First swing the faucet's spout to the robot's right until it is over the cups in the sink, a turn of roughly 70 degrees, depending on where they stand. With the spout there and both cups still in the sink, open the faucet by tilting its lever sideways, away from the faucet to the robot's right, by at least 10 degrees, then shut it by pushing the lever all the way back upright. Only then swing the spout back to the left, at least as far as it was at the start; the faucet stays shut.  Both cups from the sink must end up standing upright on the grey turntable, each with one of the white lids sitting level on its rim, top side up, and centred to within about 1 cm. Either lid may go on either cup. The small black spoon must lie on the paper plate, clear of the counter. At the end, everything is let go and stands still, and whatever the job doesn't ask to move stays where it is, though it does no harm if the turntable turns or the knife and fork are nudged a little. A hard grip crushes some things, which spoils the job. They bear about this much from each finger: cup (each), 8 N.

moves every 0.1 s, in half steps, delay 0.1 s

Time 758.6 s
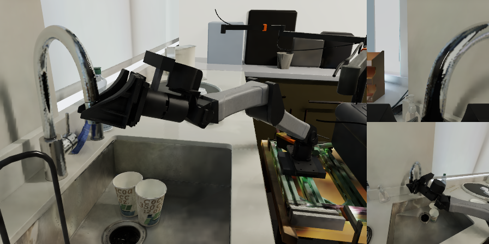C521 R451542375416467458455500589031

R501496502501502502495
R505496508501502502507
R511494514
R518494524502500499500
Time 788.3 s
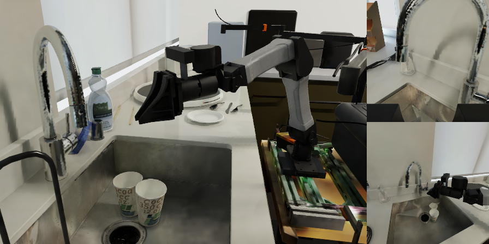C521 R474558405412514454454498589023

R565546551516498469505
R561554545515498472500
R558560539515498474500
R555558532513498480500
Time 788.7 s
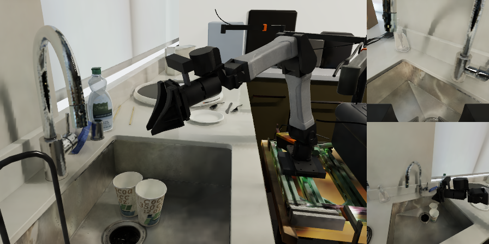C521 R480570412415532458455497589029

R552558522513496483500
R547552518512496485500
R543548513510496489500
R533522508506496494500
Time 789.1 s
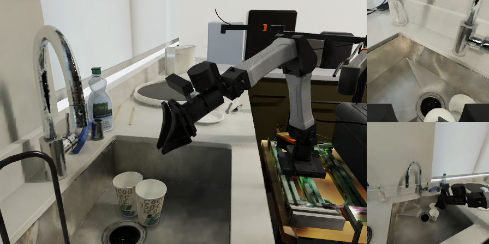C521 R485584416420546461454496589029

R533530508506498494500
R528532506506498494500
R530544507507498493500
R528542506507498493500
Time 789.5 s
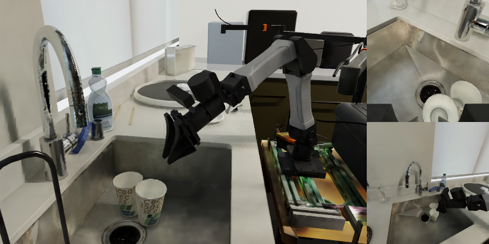C521 R489592418423552463454495589029

R520530502507498496500
R516526499505498497500
R516530499507498496500
R519536500506500494500
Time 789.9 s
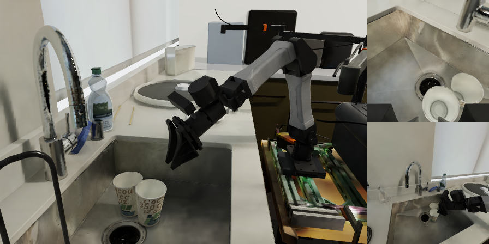C521 R490595418425555464453494588029

R519536500506500494500
R521532499506498494500
R520528497504498495500
R518526496505498497500
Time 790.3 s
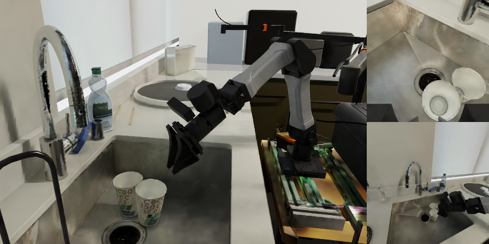C521 R491599419426558465454494588029

R520528497504498495500
R517524497
R514518496
R514512496
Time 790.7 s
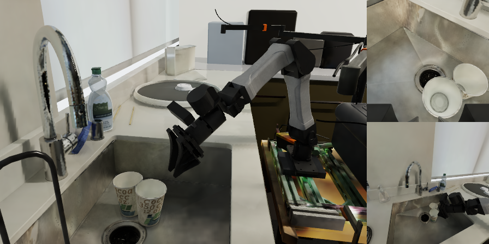C521 R492601419427559466453493588029

R514510496
R514508496
R513508494
R508504495
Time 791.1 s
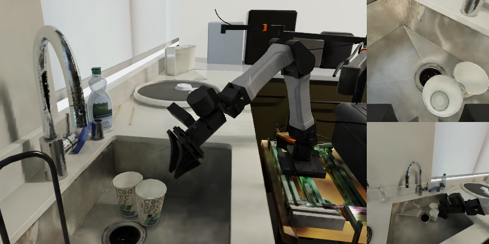C521 R493603419428561466453493588029

R504496495
R499492498
R497490499
R494488499
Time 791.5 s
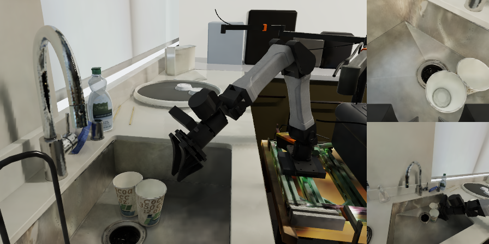C521 R494604419429561466452493588029

R494488499
R496488498
R496488498
R496490498
R497490499
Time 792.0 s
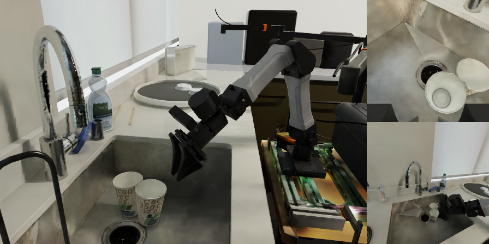C521 R494604419428561466453493588029

R497492499
R500492500
R500492500
R500494500
R500494500
R500494500
R500494500
R500494500
R500494500
R500496500
hold
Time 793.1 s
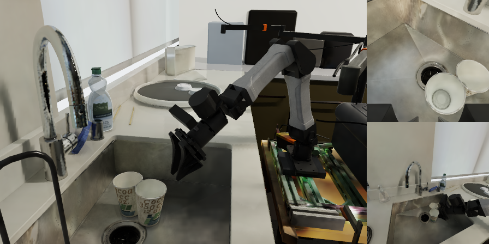C521 R493603419428560466453493588029

hold
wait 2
R475504490504500507500
R452508480507502515500
R433516469508502516500
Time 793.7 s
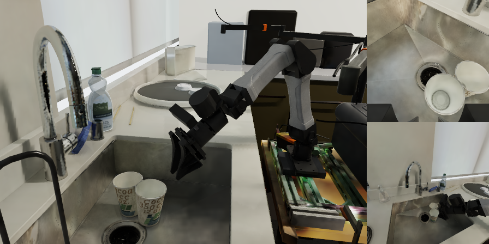C521 R492602419426558467453491588029

R419528457508500516500
R430546459507500512500
R442556468505500508500
R460562478
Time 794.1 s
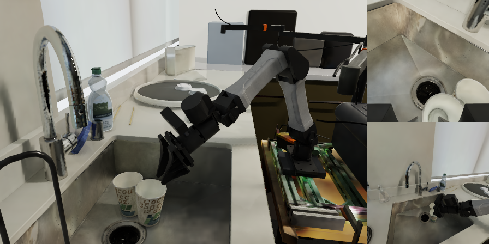C521 R482605413422553468454485587029

R469562481
R477548486
R482546490
R483544492
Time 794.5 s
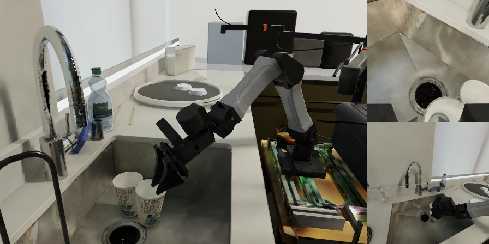C521 R480609412421552468454484588029

R487550494
R491556496504500495500
R494560499505500492500
R497562502506500491500
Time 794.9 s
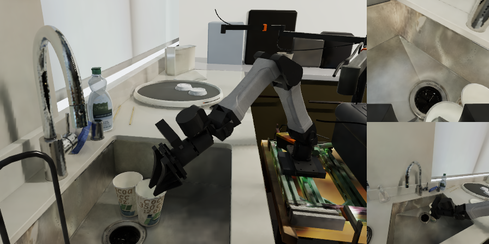C521 R479610411420550468454484588029

R497562502505500492500
R497564502505500492500
R497558502505500492500
R499556503505500492500
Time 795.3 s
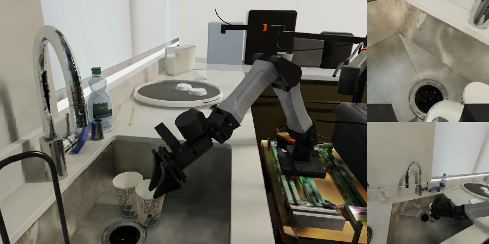C521 R478612411420551468454484587029

R500552504505500492500
R500552504505500492500
R500552504505500492500
R500554504505500490500
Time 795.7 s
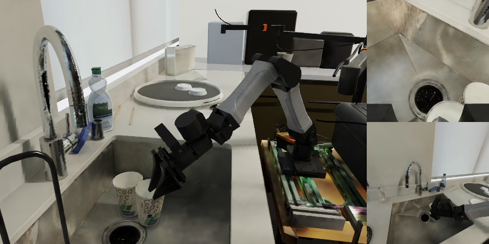C521 R478613411420550468454484587029

R503548505505500490500
R502530503503500493500
R500506500
R499492498
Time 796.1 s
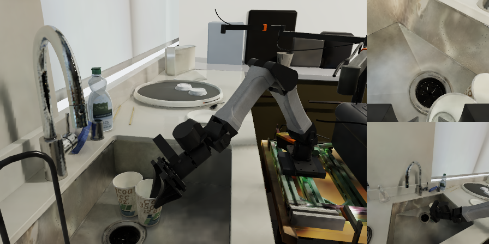C521 R479620412422554469454483587029

R499492498
R499492498
R499492498
R498492497
R499492498
R501494497
hold
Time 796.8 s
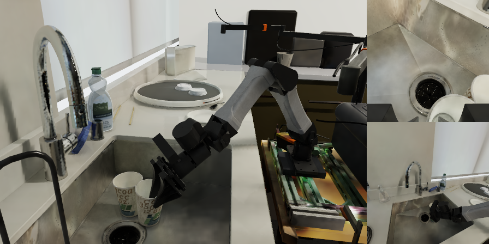C521 R478619411422554469454484587029

hold
hold
hold
hold
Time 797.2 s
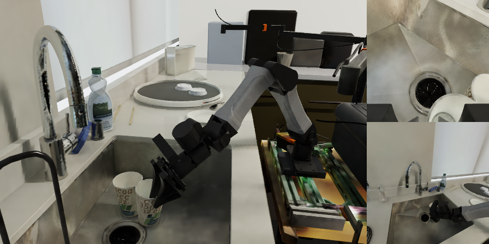C521 R479620412422555469454483587029

R500496500498500501479
R500496500498500501479
R500496500500500500491
hold
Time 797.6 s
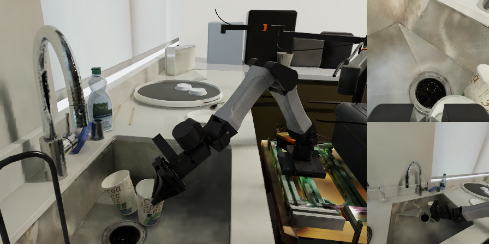C521 R479620411422554469454483587006

hold
hold
hold
hold
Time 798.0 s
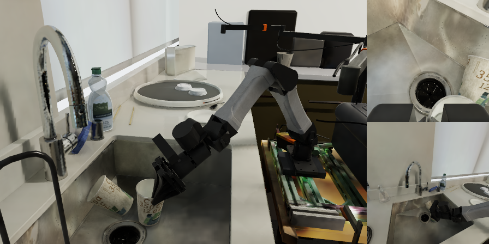C521 R479620411422554469454483587006

hold
hold
hold
hold
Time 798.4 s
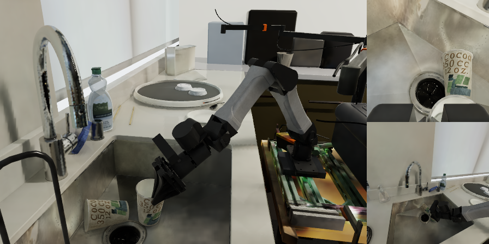C521 R479620411422555469454483587006

hold
hold
R504484502501500497500
R510472505503500493500
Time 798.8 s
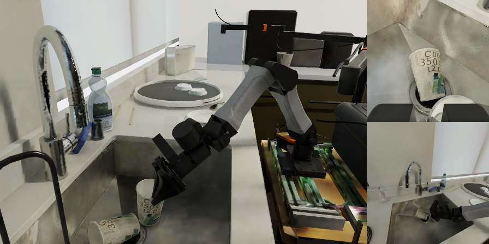C521 R479620412422555469453483587006

R513444506503500493500
R510418505
R505390516500500500500
R504378526
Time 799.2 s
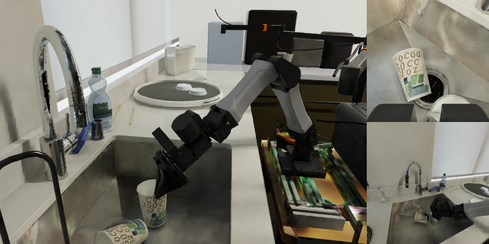C521 R481611413425559470453483587005

R503372543
R502374560
R499374569502502499500
R500376568
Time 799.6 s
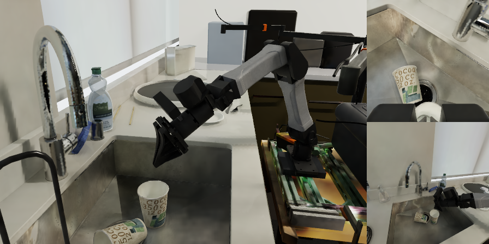C521 R479588420422556471456484588005

R503378564501500497500
R508380561
R508396554501498497500
R505410546502498499500
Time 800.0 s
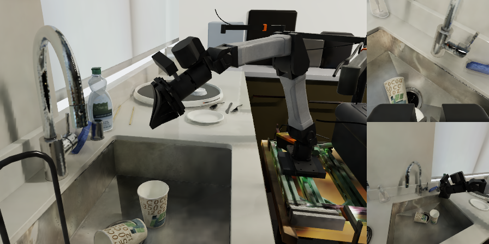C521 R477565430420553472459484590005

R508454528
R509490511504496495500
R508518502505496492500
R506522499505496492500
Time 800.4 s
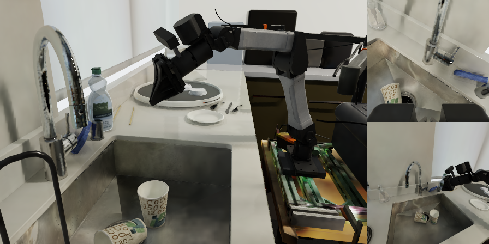C521 R478556434419552473459484590005

R501516497502496496500
R498512497
R495510496
R496510498
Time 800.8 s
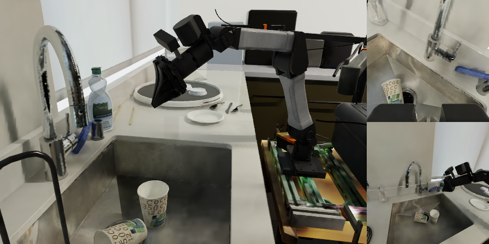C521 R479558434420554472458484589005

R494508499
R494508499
R496508500
R496508500
R496508500
R496508500
R496508500
R496506500
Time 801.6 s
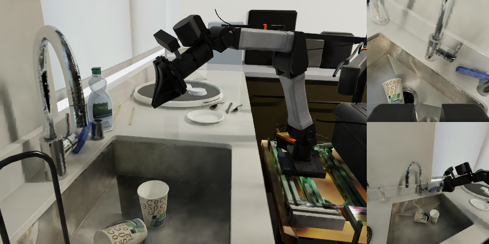C521 R479558433421554472457484589005

R496504500
R494502499
R497502499
R497504499
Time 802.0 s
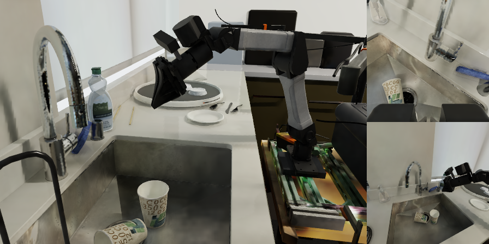C521 R478558433421554472457484589005

R497504499
R500504500
R500504500
R500504500
R500504500
R502522485497500502523
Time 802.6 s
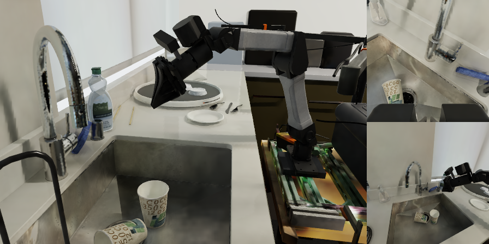C521 R478558433421554471457484589005

R503540470493500507523
R513558461492500503513
R524544459490500506500
R523512450487498513500
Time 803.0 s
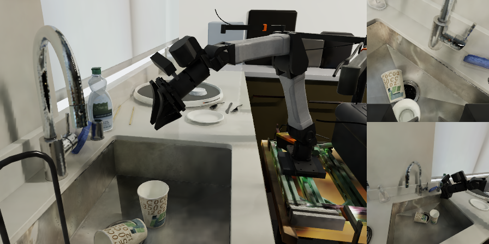C521 R480576431425560472455486588029

R524502452485500517500
R523494457485502517500
R522494460483502515500
R511472469486504516500
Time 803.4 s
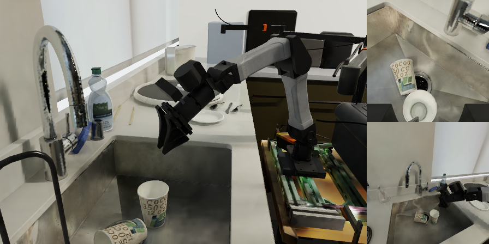C521 R485590425427561468452489587029

R513478471488504515500
R514484473490504514500
R519500474492504510500
R523502476494504506500
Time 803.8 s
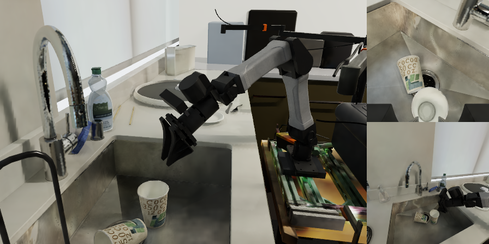C521 R488597421428561466451491587029

R510482482494504509500
R505478485494506509500
R504482488495506508500
R508488490497506507500
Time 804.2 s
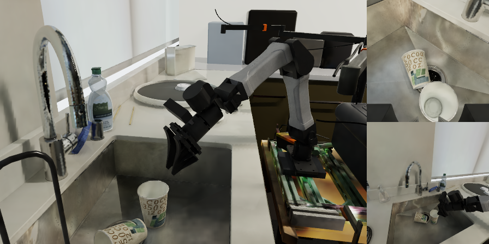C521 R490599419429561465451492587029

R510492489498504504500
R508492490498504504500
R506490491498504504500
R506492491498504504500
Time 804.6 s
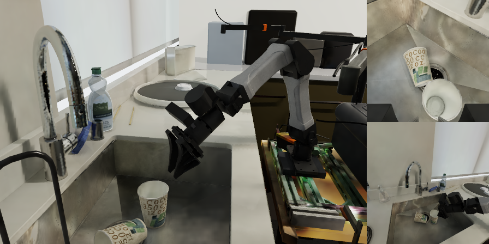C521 R492602419429561464450493586029

R508496490
R508496490
R506492491
R503486493499506503500
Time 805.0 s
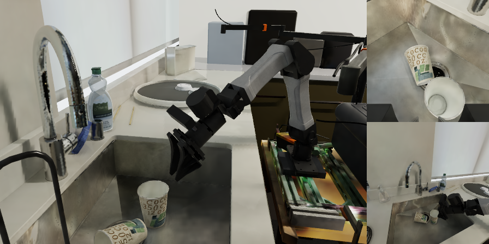C521 R493604418430561464450493586029

R499482494498506504500
R499482494498506504500
R499482494499506503500
R499482494500506504500
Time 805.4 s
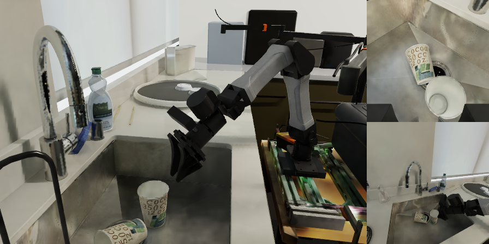C521 R493604418430561464450493586029

R498482497
R496482498
R496482500
R496484500
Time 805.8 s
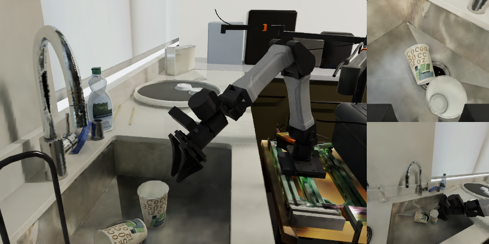C521 R493604417429561466452492587029

R494484499
R496484498
R498486497
R500490500
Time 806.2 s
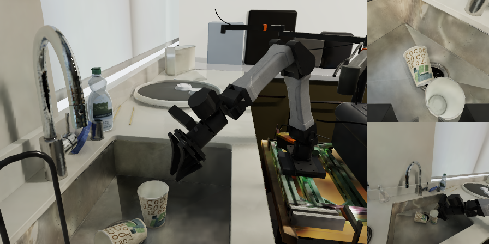C521 R493603417428560466452492588029

R503494501
R503494501
R503494501
R503494501
R503496501
hold
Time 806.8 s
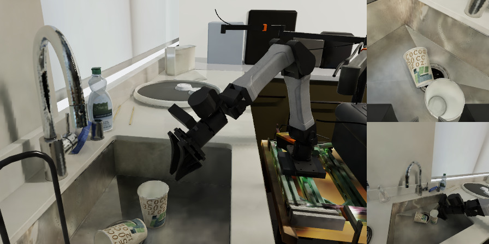C521 R493602417427560466453492588029

hold
R503504501
R503504501
R503504501
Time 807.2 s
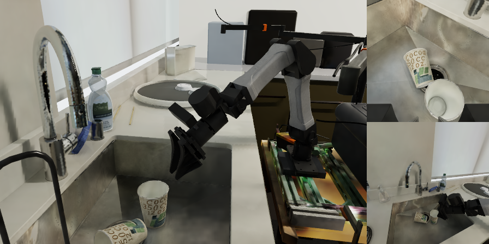C521 R493601417427560466453492588029

hold
R476514489
R454524479
R435538468498500501500
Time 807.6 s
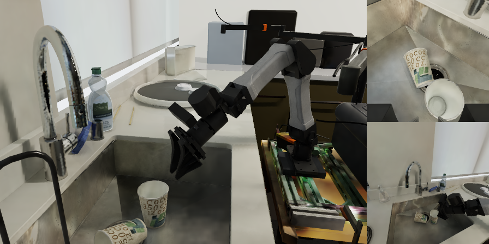C521 R491599416426558466453492588029

R432566467
R455578481503500493500
R468582487501500494500
R475572490
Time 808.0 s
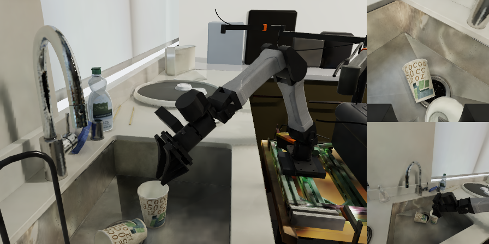C521 R484605412427559466453492588029

R475554490
R476556492
R479554492
R481556493
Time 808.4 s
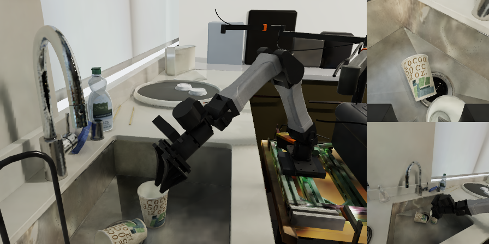C521 R483608411427560466453492588029

R484558493
R489562497
R493566500501498494500
R497570502501498494500
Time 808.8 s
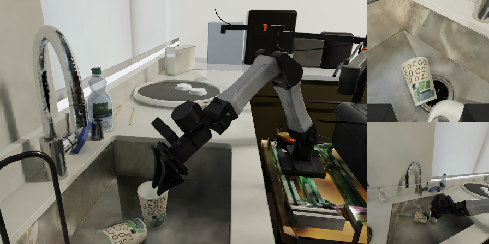C521 R481609410426557465453492588029

R499572503503498493500
R499570503503498493500
R501568502503498493500
R502564503501498494500
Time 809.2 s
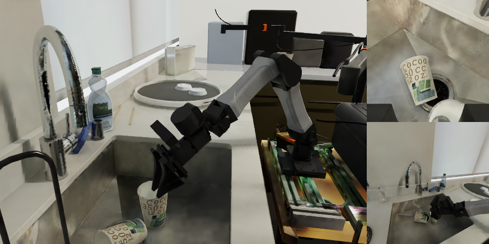C521 R481611410426558466453492588029

R502560503
R500560504
R503562505503500493500
R503562505503500493500
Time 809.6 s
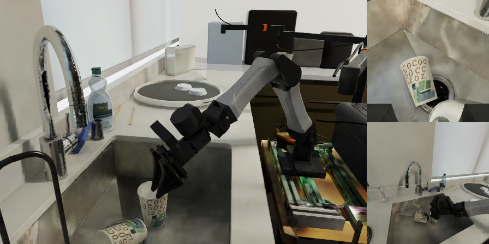C521 R480612410426557465453492588029

R506558506503500493500
R506540506503500493500
R499512503
R492488498
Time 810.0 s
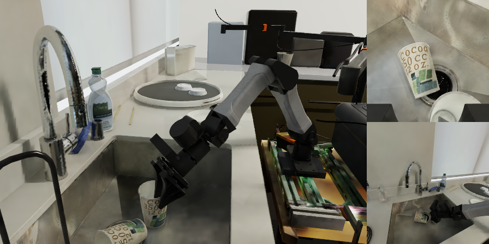C521 R482621411429562467452492588029

R492484498
R493486497
R493486497
R493486497
R493486497
R495486496
R495488496
R498492497
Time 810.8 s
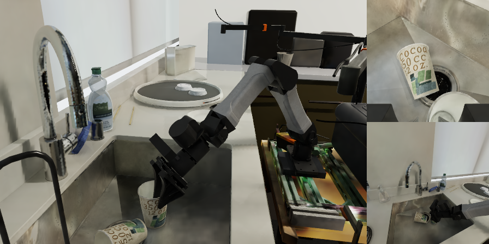C521 R481620411428561467453492588029

R499494498
R502496499
hold
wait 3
R502498499500498500479
